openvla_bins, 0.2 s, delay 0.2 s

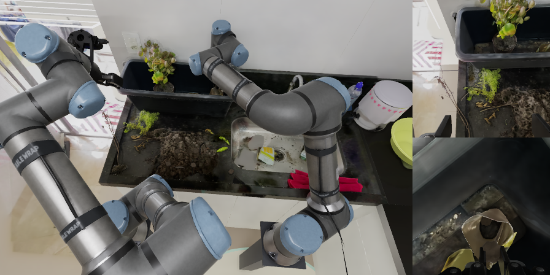R 52 -260 1152, -2 54 84, 75 57 -35, 18. L -331 -172 759, 0 4 100, 100 10 -1, 88. Camera 993, 1 -54 -84

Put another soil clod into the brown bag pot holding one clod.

128 128 128 128 128 128 25 128 128 128 128 128 128 255
